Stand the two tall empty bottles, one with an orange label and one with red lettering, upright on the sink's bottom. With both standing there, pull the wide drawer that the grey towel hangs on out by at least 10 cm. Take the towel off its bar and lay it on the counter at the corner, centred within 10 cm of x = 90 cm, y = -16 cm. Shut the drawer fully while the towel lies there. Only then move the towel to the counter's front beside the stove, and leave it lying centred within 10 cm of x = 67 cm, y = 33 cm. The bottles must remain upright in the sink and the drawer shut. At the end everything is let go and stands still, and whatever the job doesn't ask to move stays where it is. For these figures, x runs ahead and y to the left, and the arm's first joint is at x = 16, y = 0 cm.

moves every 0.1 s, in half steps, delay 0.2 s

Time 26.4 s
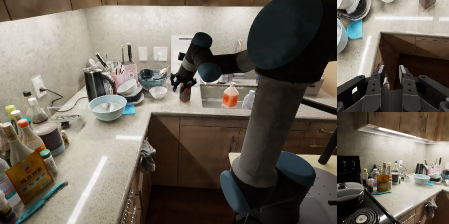C531 R506606470471588537596528509026

R428602401499508523500
R440612402498508524500
R447618407498508524500
R454624408498508524500
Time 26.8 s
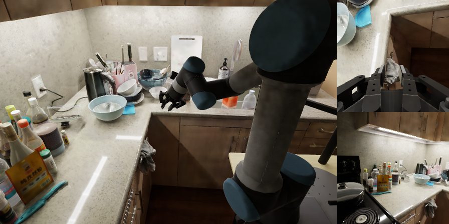C531 R492622452461584539591541503026

R454626408498506524500
R457626406498506524500
R459624407498506524500
R457624414498506524500
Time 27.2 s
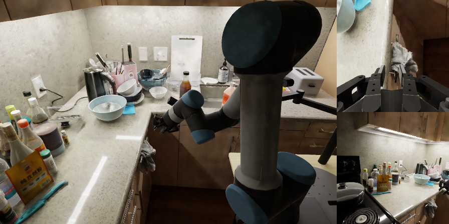C531 R483643437451577541584554499026

R457622422497506525500
R454608461498504527500
R453594495499502528500
R463566516501500524500
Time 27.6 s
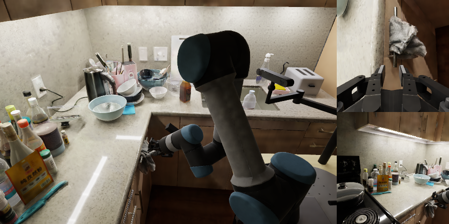C531 R475665422441569542574567495026

R474546513500500517500
R490520507500500508500
R496510504
hold
